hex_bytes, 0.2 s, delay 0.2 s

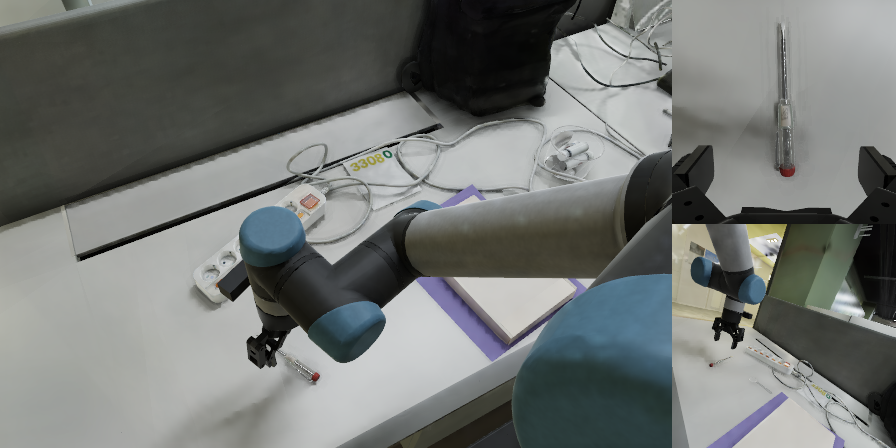R -74 754 343, 0 100 1, 61 -1 79, 85. Camera 853, 0 80 61, 100 0 0

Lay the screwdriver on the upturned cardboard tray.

8027F399F80B80178D7DF
